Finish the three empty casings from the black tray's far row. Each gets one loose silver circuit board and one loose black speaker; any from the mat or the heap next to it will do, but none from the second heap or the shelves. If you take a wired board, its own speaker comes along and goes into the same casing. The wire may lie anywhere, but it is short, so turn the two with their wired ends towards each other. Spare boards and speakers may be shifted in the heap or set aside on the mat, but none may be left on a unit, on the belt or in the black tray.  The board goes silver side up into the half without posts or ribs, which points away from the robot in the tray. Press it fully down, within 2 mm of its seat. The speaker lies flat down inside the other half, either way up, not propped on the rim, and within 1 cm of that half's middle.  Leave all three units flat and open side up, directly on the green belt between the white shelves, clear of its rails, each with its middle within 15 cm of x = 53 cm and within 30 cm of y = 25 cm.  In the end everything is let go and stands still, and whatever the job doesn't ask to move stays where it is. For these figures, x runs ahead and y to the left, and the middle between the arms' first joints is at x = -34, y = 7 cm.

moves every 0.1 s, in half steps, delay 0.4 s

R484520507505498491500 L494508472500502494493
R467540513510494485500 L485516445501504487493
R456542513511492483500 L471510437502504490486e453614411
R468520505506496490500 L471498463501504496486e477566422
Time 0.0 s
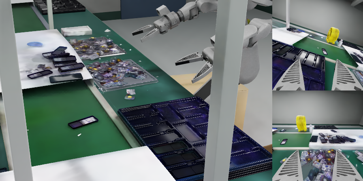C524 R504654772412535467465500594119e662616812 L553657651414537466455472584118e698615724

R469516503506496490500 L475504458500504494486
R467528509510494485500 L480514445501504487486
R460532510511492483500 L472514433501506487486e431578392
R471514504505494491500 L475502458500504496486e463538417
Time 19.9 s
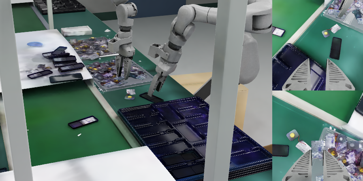C524 R486694728494600503427493568039e512574793 L523687665469593520555501584057e618580617

R516498487499482497490 L496500449501486498500
R517498489501482498490 L499500448501486498500
R518498488501478498490 L500500438500482500500
R522496483501476498490 L500498423500480500500
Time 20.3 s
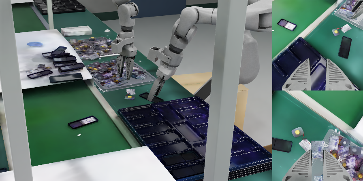C524 R489694725494600502418494557039e512574790 L522687653467593517545500589057e622578617

R518498488501482498490 L501500447503486499500
R516498487499482497490 L505498448502486501500
R517498485499478497490 L508498435500484500500
R520496486501476498490e501484486 L513500423500482500500
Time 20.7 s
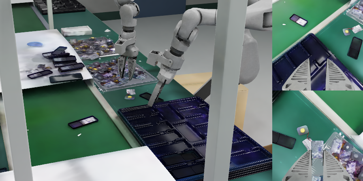C524 R491694724494600502411494545039e512574789 L521687641465593513535500594057e624577617

R517496489501484498490e503480486 L509500450502486501500
R510494487500482500490 L514500447500486500500
R509494482499478502490 L521500440500486500500
R517496483500476500490 L525498430502484501500
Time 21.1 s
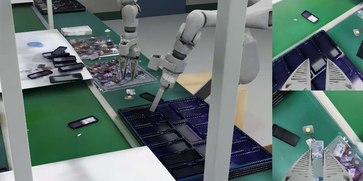C524 R494694721496600501405495532039e513575787 L522687628464593509525500597057e627576617

R514494486499482497490 L520500450503488499500
R513494488501482498490e502476488 L523502447501488498500
R514492486500480500490e504472484 L528502440500486500500
R512492479497476501490 L533500427498484499500
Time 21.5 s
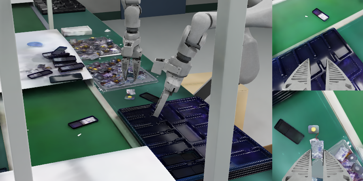C524 R496694720496600501402495518039e513572784 L525687617463593506515500599057e630574617

R508494484498482499490 L526502450500488500500
R510496487500482500490 L526502450500488500500
R510496485500480500490 L547520445502486494500
R515496484500476500490 L566540442504484491500
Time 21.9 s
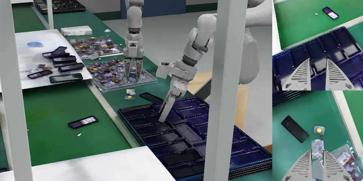C524 R499694718497600501400497504039e513570782 L529687605463593503506500600057e633573618

R511496489500482500490 L547528461503490493500
R511496487498482499490 L546526460502490494500
R510496485498480499490 L536510445501486496500
R515496482501476498490 L549520435502484494500
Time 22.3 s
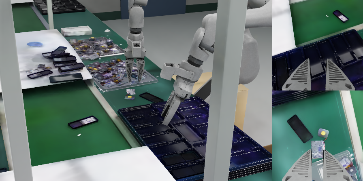C524 R501694716497600501401497490039e514568781 L531684593460592498497501600057e636574618

R511496487500482500490 L530510456503488499500
R512498485500482500490 L523500451500488500500
R512500485500480500490 L531506443501488498500
R515498482498476499490 L532504433501486498500
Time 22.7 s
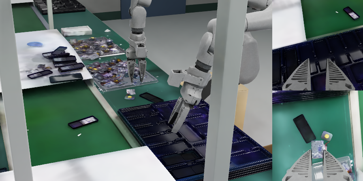C524 R504694714498600500403498477039e514567780 L539687582463593496489500599057e638576619

R511498487498482499490 L518498453502488501500
R512500485500482500490 L512502451501486503500
R515504484500478500490 L515508444500482500500
R518506481501478498490 L514508441500480500500e486534497
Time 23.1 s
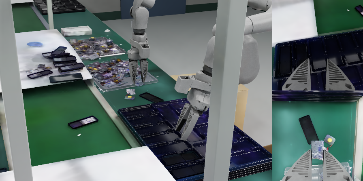C524 R507694712498600500407499463039e515565777 L545688571464593493480500598057e638577619

R514504486501484498490 L511506455502484501500e488532498
R513512484498486499490 L517526489505492498500
R515518482498486499490 L507514505
R520520486500486500490 L502502505
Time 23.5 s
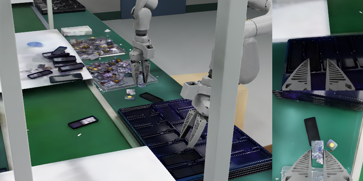C524 R509695709499600500413499451039e516564776 L547687559464592488470501595057e636579619

R518516488500490500490 L503502503
R513514490501492498490e500516494
R508512490501492498490
R511508487
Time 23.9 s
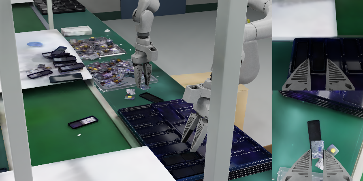C524 R512697707499600500418499442039e516565774 L549689555465593487465500594057e635582618

R511506487498494499490
R510504487498494499490
R510506487
R507504492498496499490 Le502512501
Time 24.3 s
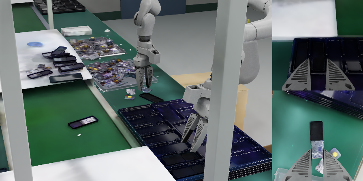C524 R514700706500600501422501438039e516568772 L549689555465593487465500594057e635582618

R505502493 Le502512501
R502500494 L507512505
R500498496
R500498496 L496492494
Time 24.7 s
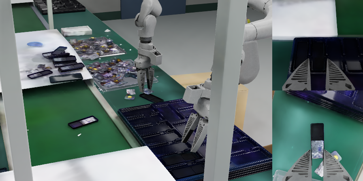C524 R515702704500600501424500435039e517569771 L549688555465593487465500594057e635583618

R500498496 L497494497
R499498497
hold
hold
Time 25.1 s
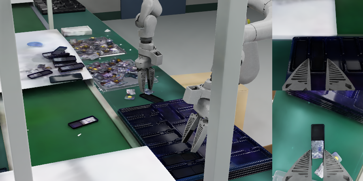C524 R516702704500600500424500435039e517569771 L549690556465593488465499594057e635584618

hold
hold
hold
hold
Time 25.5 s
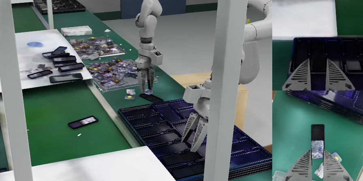C524 R516702704500600500424500435039e517569771 L549689555465593487465500594057e635584618

R501506498500500506490
R501512496499500508490
R504512500499500508490
R506514500499500508490
R507510503
R507510503
R504510501
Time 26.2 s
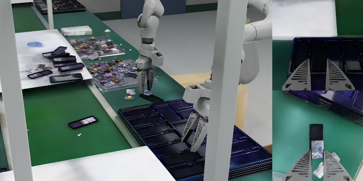C524 R515703703496600499425496434039e517569770 L549689555465593487465500594057e635584618

R504508501
R501506503
R501504503
hold
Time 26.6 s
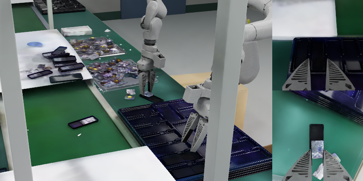C524 R515705703493600498425493434039e517570769 L549689555465593487465500594057e635584618

hold
hold
hold
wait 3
R500500500500500500514
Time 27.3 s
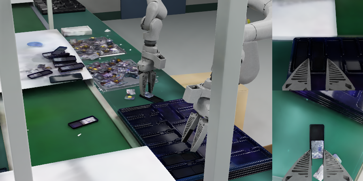C524 R516705703493600498425494434039e517571769 L549689555465593487465500594057e635584618

R500500500500500500508
R500500500500500500506
hold
hold
hold
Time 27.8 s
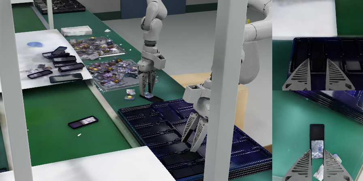C524 R516706703493600499425494434044e517571769 L549689555465593487465500594057e635584618

R507492492501500492500
R513484484504500484500
R508488484502498490500
R502494490
R501498496
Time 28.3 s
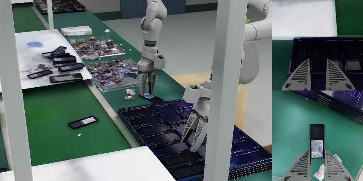C524 R516705703494600499425495435047e517571769 L549689555465593487465500594057e635584618

hold
hold
hold
hold
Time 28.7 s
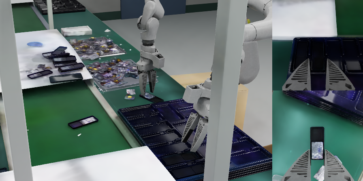C524 R517704702499600501424500435047e518571768 L549689555465593487465500594057e635584618

hold
hold
R499500502500500500493
R499500502500500500493
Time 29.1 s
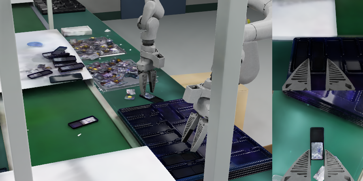C524 R517704701499600500425500434047e518571768 L549689555465593487465500594057e635584618

R499500502500500500486
R499500502500502500486
R500500500500500500486
R500500500500500500486
R500500500500500500488
R500500500500500500491
